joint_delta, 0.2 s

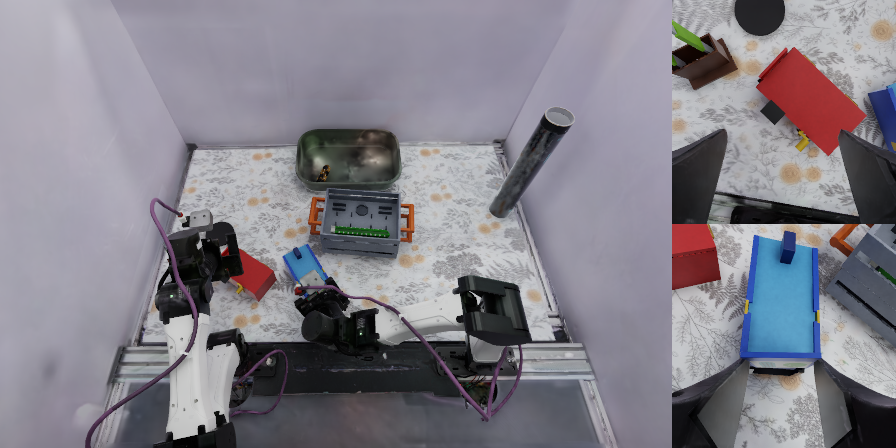R joints 88 99 56 4 55 20, 147 93 109, 84 41 -36, 51 -83 23, 55. L joints 11 36 48 -52 1 1, 195 339 194, 75 13 -65, 17 -99 0, 93. Camera -196 38 975, 54 1 -84, 0 -100 -1

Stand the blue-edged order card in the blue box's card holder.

R501508499523521496490 L500500500500500500501
